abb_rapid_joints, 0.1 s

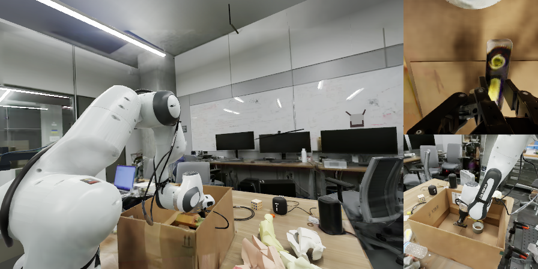R joints 13 36 -2 -128 5 178 -2, 575 111 51, 23 3 -97, -19 98 -1, 24. Camera -91 -386 538, 82 57 3, 57 -82 -6
MoveAbsJ [13.0,36.4,-2.0,-127.7,5.3,177.6,-1.7], vmax, fine, tool0;
g_MoveTo 24.0;

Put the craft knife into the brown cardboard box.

MoveAbsJ [10.9,39.3,0.1,-126.4,5.5,180.6,-2.4], vmax, fine, tool0;
g_MoveTo 0.0;
